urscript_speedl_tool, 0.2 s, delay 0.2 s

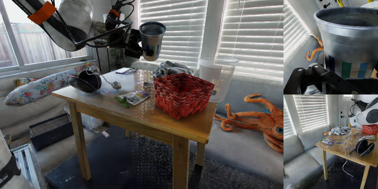R 44 57 608, 97 23 2, -10 49 -87, 83. Camera 226, -1 39 92, 100 2 0

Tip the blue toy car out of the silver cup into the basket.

speedl(in_tool([0.058, 0.055, 0.071, 0.23, -0.07, 0.16]), a=5)
rq_move(14)
